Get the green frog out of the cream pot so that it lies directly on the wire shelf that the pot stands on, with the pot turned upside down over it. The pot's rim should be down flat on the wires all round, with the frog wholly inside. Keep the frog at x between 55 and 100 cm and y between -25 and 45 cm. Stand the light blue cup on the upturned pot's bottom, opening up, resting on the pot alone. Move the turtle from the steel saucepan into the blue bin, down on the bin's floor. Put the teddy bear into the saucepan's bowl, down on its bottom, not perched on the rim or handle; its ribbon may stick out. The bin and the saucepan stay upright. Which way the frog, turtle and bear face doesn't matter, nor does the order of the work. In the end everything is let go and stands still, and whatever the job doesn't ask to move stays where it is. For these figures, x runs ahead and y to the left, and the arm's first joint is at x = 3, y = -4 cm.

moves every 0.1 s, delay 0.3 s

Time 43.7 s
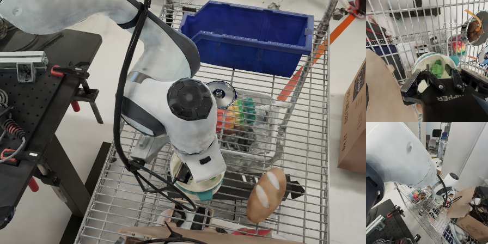C556 R499702357504598519536481591053e403572380

R514508498499500497500
R512508499
R509507500
R505504500
R502501500
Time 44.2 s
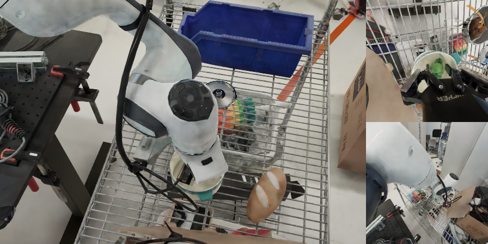C556 R501703357506598518536481591053e403574380

hold
R499498500
R499498500
R498498501
R498498501
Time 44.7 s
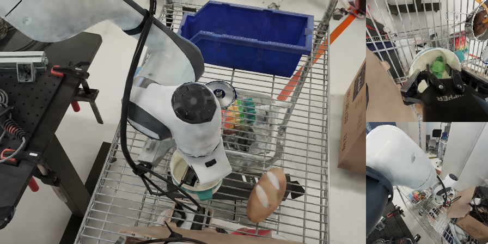C556 R503705357507598518536481591053e404577380

R498499501
R498499501
R498499501
R498499501
R498499501
R498499500
R498499500
R498499500
R498499500
R498499500
R498499500
R498499500500500501460
R498499500500500501460
R498499500500500501460
R498499500500500501460
R498499500500500501463
R498499500500500500463
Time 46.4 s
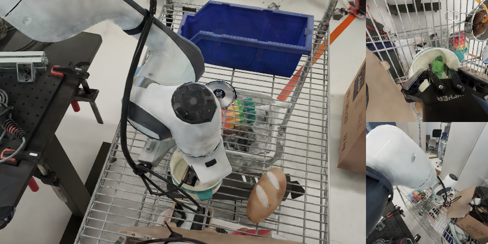C556 R504705357507598518536481591038e404577380

R499499500500500500463
hold
hold
hold
hold
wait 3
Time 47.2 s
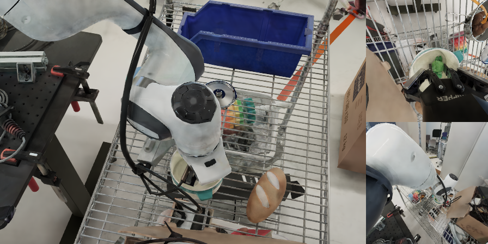C556 R503704357507598518536481591037e404575380

hold
R500492500
R500485500
R500464500
R499447500
R507439510500506499490
R514439520500512498490
R521458531500516497490
R525477538500517497490
R526493537499517497490
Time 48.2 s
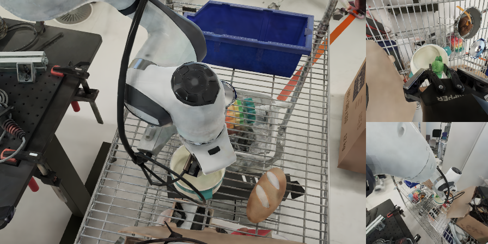C556 R506690357510598518537480591037e402569382

R530504533498517496490
R533509531498518496490
R535511528499518495490
R535522524499518494490
R535533521499519494490
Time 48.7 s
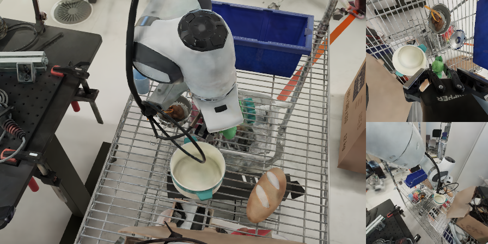C556 R514680371516597517552477583037e401563389

R532538516499518494490
R527547508499516494490
R522551502499514494490
R518552497499513495490
R516544495499510496490
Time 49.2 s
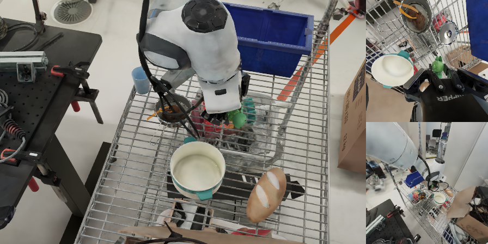C556 R522686382523596513566475571037e405567396

R516534496499507497490
R517523498499504497490
R517515499499503497490
R517510500499503497490
R515508500499503497490
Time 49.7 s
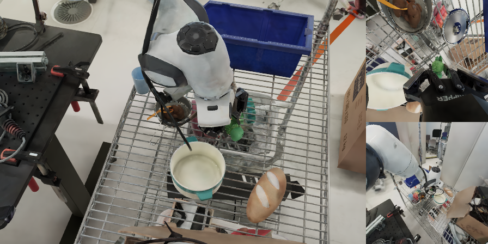C556 R522701382527596509572474564037e409576397

R514507500499503497516
R513508500499503497516
R513508500500503497516
R511507500500502498510
R509506499
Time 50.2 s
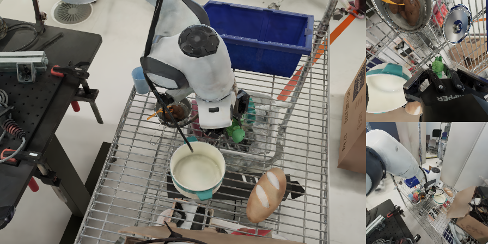C556 R524702382527596509573473563040e409578397

R506503499
R503500499
R501498500
R499497500
R498498500
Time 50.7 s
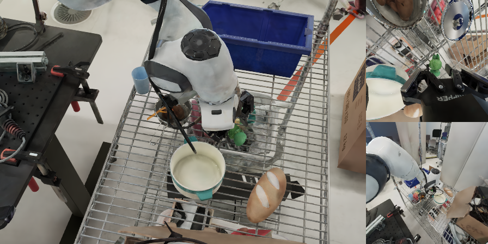C556 R527705382529595508573472562053e410581397

R497499500
R497499500
R497492500
R497484500
R497461500497502500500
R496439500495503500500
R480432499490507501500
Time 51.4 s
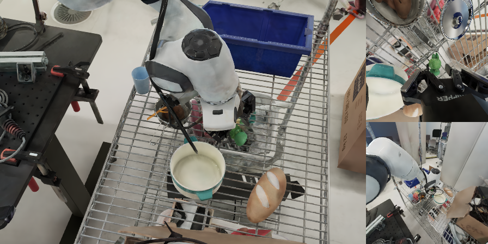C556 R527704382530595508573472562053e410581398

R461434499486509502500
R458455500489508503500
R463475501493505502500
R471491500497502502500
R478499495498501502500
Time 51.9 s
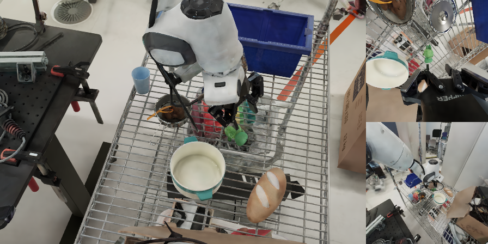C556 R529685380533594497577475559053e407570404

R484501495
R488499497
R491497500
R494496502
R497496502
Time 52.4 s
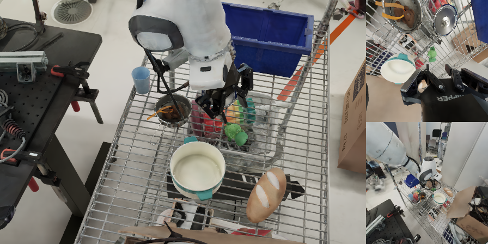C556 R522682380531595492579479558053e404562409

R499498502
hold
R501502500
R501502499
R502502499
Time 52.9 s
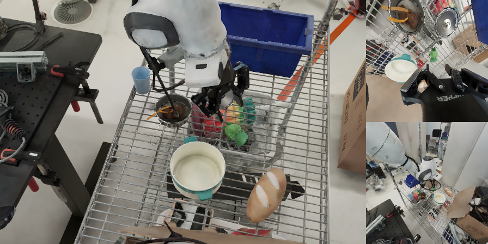C556 R520681380531595492579480558053e403560409

R502502499
R502502499
R502502499
R502502499
R502502499
R502502499
R502502499
R502502499
R502501499
R502500499
R503500499
R503500499
R502500500e501501500
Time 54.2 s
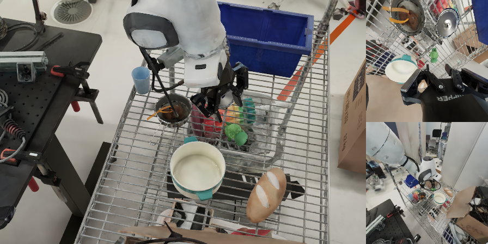C556 R520681380530595492579480558053e403560409

R499502501499501501500e500501501
R495504503499502502500e500500502
R491506505498503504500e499499503
R486508507497504505500e499498504
R481510510496505507500e498497506
R475512511495506508500e497495507
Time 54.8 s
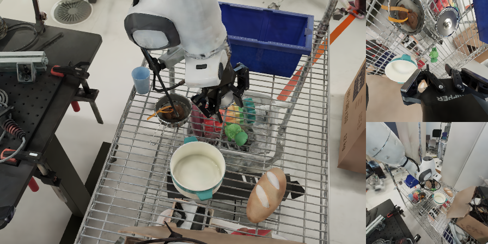C556 R520682380530595490580481557053e403561409

R471512511494507509500e496493508
R467512509492509509500e495492509
R465511507490510509500e495491510
R463509504489510508500e494490510
R463506501487510506500e493489511
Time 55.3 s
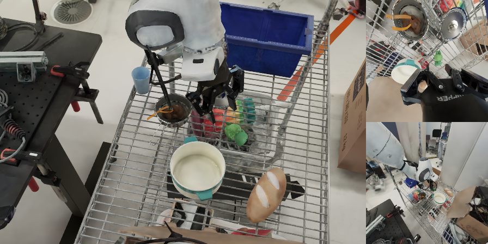C556 R516686382523595482584490553053e403561410

R463503498486510505500e493488511
R463500495485510503500e492487511
R465497494485510501500e491486511
R467493493484510499500e491485511
R469490492484509498500e490484510
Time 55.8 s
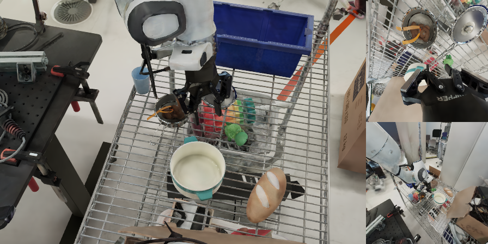C556 R507691382515592464590502543053e403561413

R471487492485508496500e489484510
R474485492486506495500e489483510
R476484492487505494500e489483509
R479483494488504494500e489484508
R481483495490503495500e490484508
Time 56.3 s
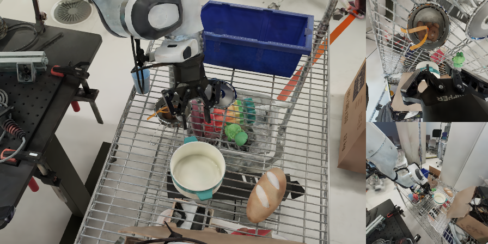C556 R500692378514583445594505533053e403561415

R482484497492503495500e490485507
R484485498493502496500e490486506
R484487500495502498500e491486505
R485488501497501500500e491487504
R485489502
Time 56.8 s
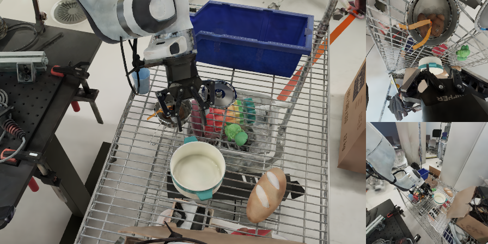C556 R498690375519573435596500529053e402560417

R486490502
R485490502
R485491503
R487492503
R490494502
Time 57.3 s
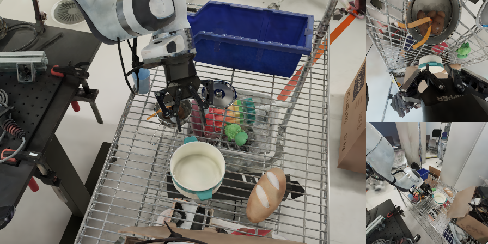C556 R498689374521571433596499528053e402559418

R494496501
R498499499
hold
R502502499
R503503500
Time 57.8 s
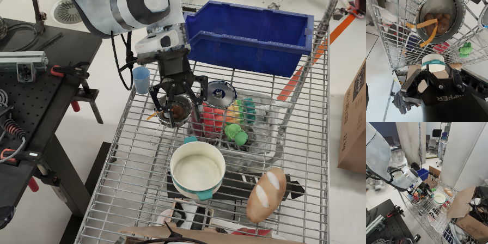C556 R494687375519571432596500528053e400556419

R503503500
R503503500
R503503500
R503503500
R503503500
R503503500
R503502500
R503502500
R503501500
R503501500
hold
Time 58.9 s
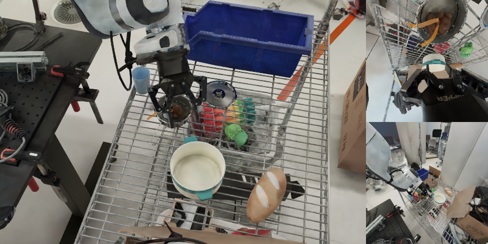C556 R494687375519571432596501527053e400556419

hold
hold
hold
hold
R501507494500502500500
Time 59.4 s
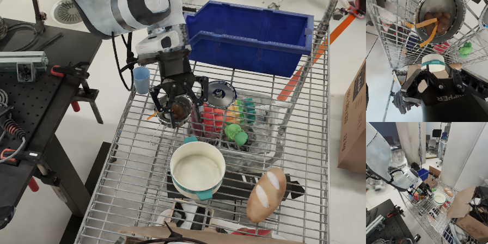C556 R495687375519570432596500528053e400557419

R503513490500503500500
R504517487500504500500
R505518487501505500500
R504515491501504500500
R504512493501503500500
R503510496
R502509496
R502509496
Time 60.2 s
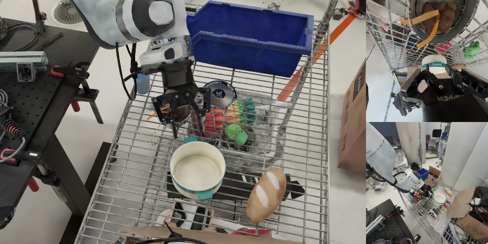C556 R496692370517570431597501525053e403561417

R502509496
R502509495
R502507497
R501505499
R501503501
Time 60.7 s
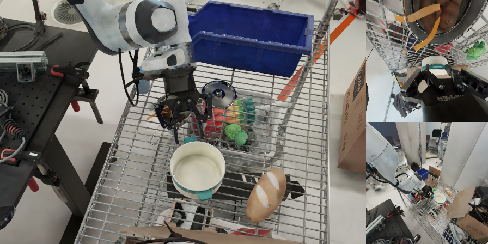C556 R497694368517570430597501524053e404564417

R501502502
R501502502
R501502502
R500502502
R500502501
hold
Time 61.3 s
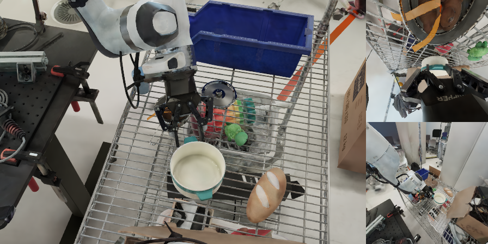C556 R497695367516570430597501524053e405565416

hold
R500500499500500500460
R500500500500500500460
R500500500500500500460
R500500500500500500460
